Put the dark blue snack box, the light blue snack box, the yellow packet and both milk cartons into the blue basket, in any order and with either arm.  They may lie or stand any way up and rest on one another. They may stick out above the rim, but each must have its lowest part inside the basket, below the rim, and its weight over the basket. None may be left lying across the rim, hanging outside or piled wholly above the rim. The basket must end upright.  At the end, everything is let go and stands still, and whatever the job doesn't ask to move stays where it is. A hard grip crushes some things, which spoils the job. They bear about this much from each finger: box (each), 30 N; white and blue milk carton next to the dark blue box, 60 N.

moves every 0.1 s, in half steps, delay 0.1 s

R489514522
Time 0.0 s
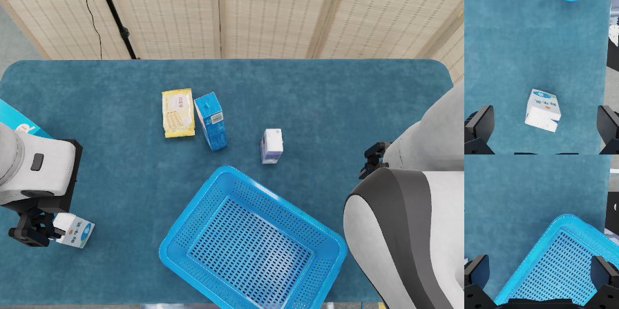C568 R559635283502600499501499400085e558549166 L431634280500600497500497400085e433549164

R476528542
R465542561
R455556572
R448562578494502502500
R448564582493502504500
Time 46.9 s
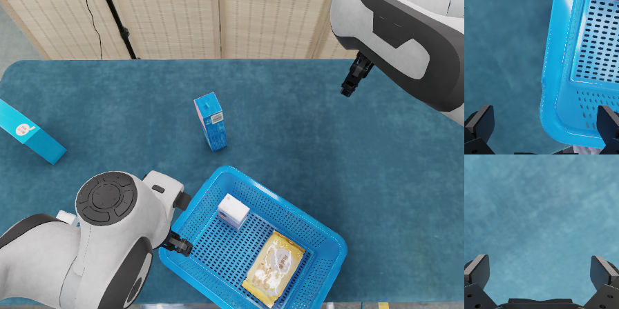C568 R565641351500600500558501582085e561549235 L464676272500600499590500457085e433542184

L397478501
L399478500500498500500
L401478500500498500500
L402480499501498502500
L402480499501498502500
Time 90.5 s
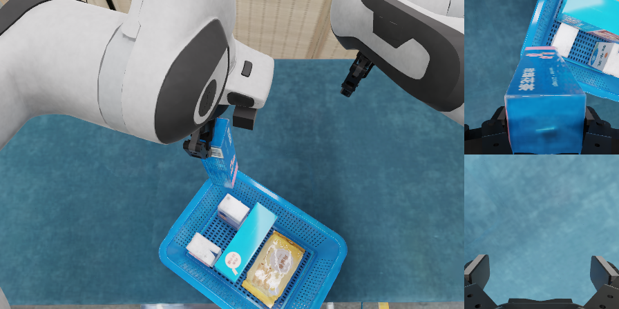C568 R565641351500600500557501582085e561549235 L491623307501600497476497403049e447542199

L490504399509544502500
L490510399508544500500
L490526408506534500500
L492538415506526500500
L492558440508514500500
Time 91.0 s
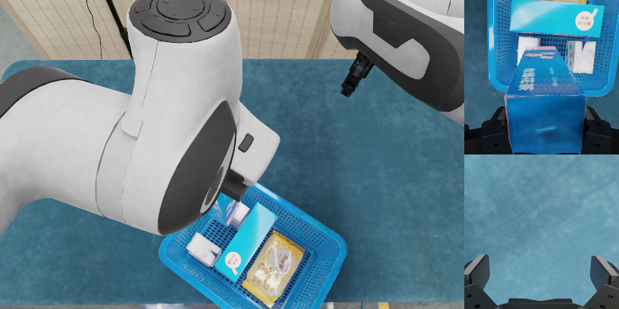C568 R565641351500600500557501582085e561549235 L492627288500600496448497415049e448545180

L492572463510508497500
L491584484510502497500
L492588494508502498500
L496584501506500498500
L503576503
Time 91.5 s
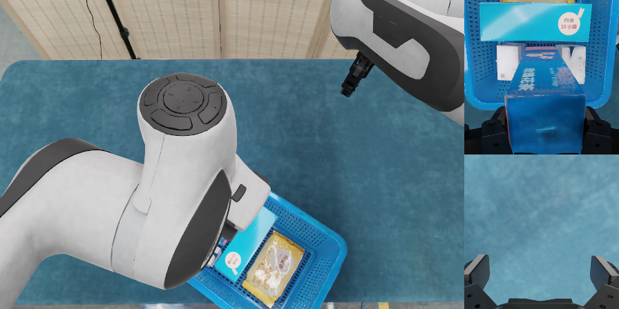C568 R565641351500600500557501582085e561549235 L490641281499600498444498417049e447546175

L510566506
L513544509
L513536509
L513530511
L513530511
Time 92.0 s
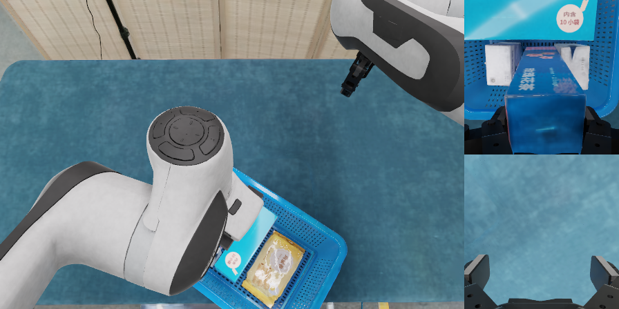C568 R565641351500600500557501582085e561549235 L489651280499600498444498417049e448545177

L513528509
L512528507
L512526507
L513526509
L513524509
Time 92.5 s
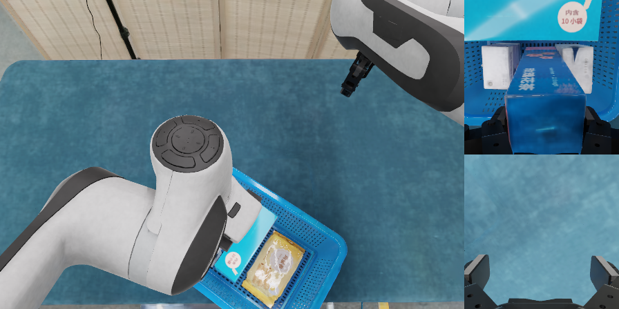C568 R565641351500600500557501582085e561549235 L489655280499600498443498418049e448545179

L513518509
L513512509
L513508509
L511506510
L510504508
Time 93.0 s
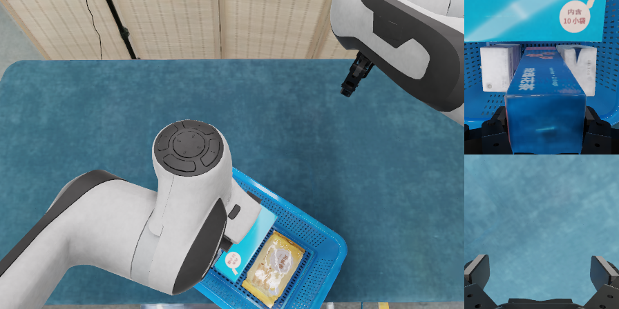C568 R565641351500600500557501582085e561549235 L489658280499600499443499418049e448544181

L507504504
L506502500
L506500498
L504498499
L504498499
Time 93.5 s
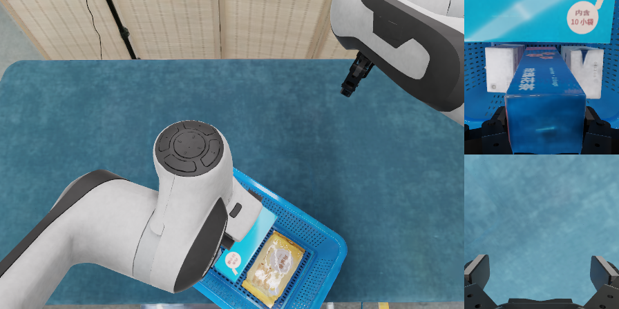C568 R565641351500600500557501582085e561549235 L490658281500600499444500417049e448544182

hold
hold
hold
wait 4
L498498501502500499530
L498496501500500500530
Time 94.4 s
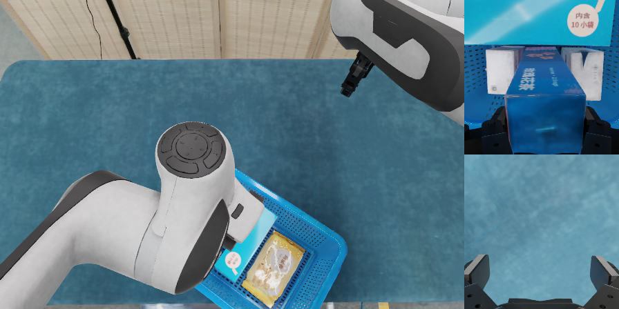C568 R565641351500600500557501582085e561549235 L491658281500600500444500417050e447544182

L498496501500500500527
L498498499500500500514
L497500497
L497500497
L497470495
L497442497
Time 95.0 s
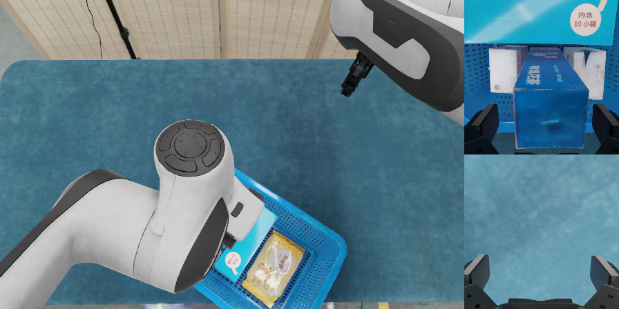C568 R565641351500600500557501582085e561549235 L491658281501600500444501417078e447544182

L497414497
L495394497
L490386494503502503507
L488386493505504505507
L485418492505504505506
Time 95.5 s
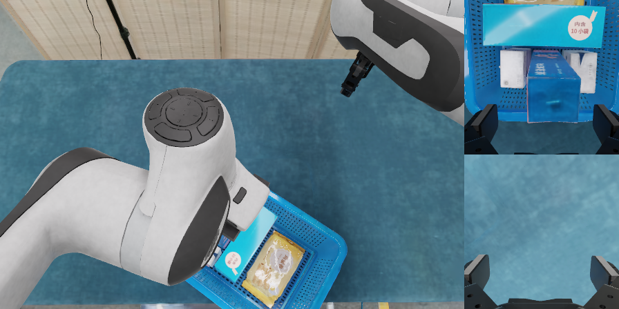C568 R565641351500600500557501582085e561549235 L492644282503600498445500416082e446545178

L486452493503504505500
L483482492502504506500
L482496494500504506500
L482500494500504506500
L482500496502504506500
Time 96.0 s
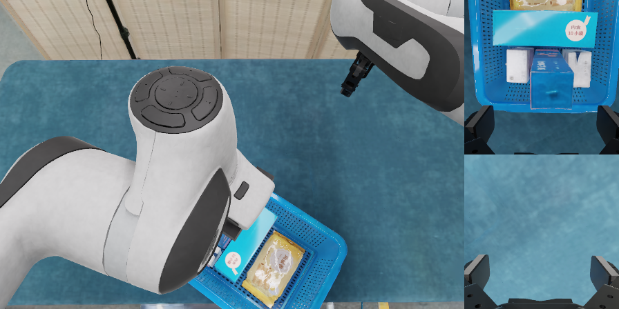C568 R565641351500600500557501582085e561549235 L492636281503600500445501416085e446546173

L485498498502504506500
L485498500502502506500
L487498499
L492498500
L494496500
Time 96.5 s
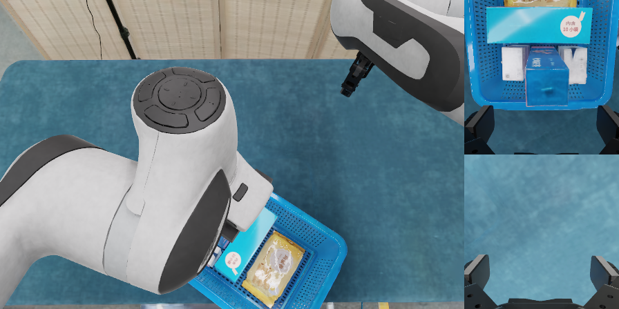C568 R565641351500600500557501582085e561549235 L491636281501600499444500417085e446546173

L496498499
hold
hold
hold
hold
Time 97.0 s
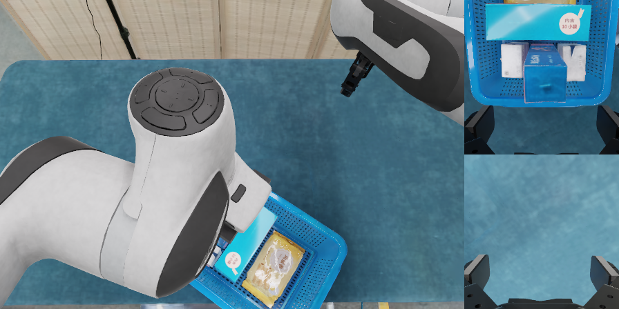C568 R565641351500600500557501582085e561549235 L490636281500600500444500417085e446546172

hold
hold
hold
hold
hold
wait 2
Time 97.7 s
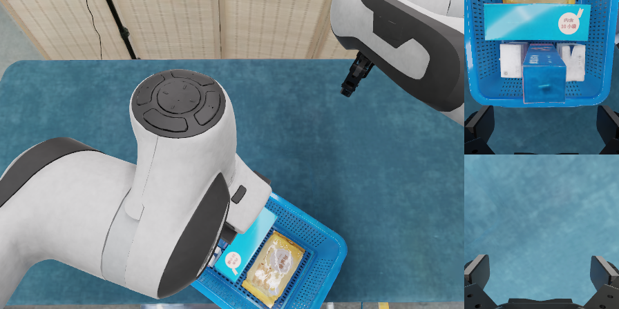C568 R565641351500600500557501582085e561549235 L490636281500600500444500417085e446547172

hold
hold
hold
hold
hold
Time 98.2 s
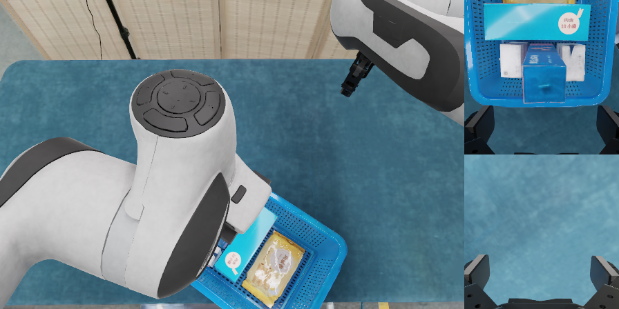C568 R565641351500600500557501582085e561549235 L490636281499600500444500417085e446547172

hold
hold
hold
hold
hold
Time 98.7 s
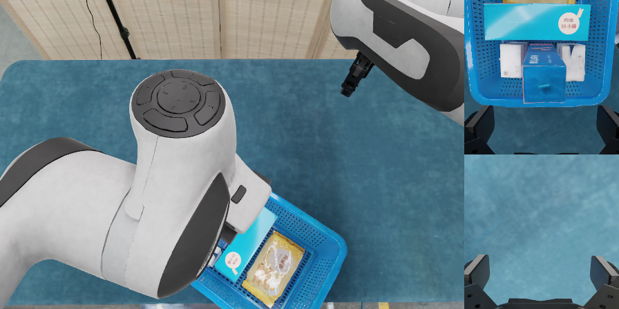C568 R565641351500600500557501582085e561549235 L490636281499600500444500417085e446547172

done
